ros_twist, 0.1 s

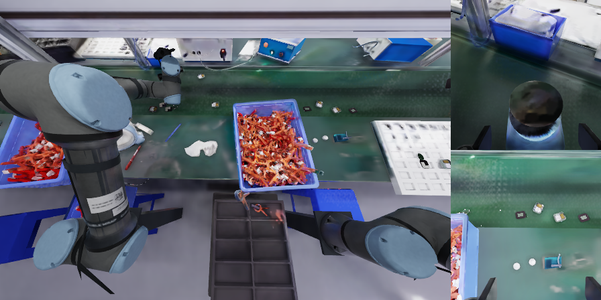R 371 -537 437, 49 -1 -87, 1 -100 2, 88. L 847 362 93, 66 38 -64, 50 -87 0, 88. Camera 117 2 648, 37 1 -93, 2 -100 -1

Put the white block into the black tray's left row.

right_twist: {linear: {x: 0.000, y: 0.000, z: 0.000}, angular: {x: 0.00, y: 0.00, z: 0.00}}
right_gripper: {position: 0.088}
left_twist: {linear: {x: -0.077, y: -0.049, z: 0.056}, angular: {x: -0.02, y: 0.01, z: 0.11}}
left_gripper: {position: 0.088}
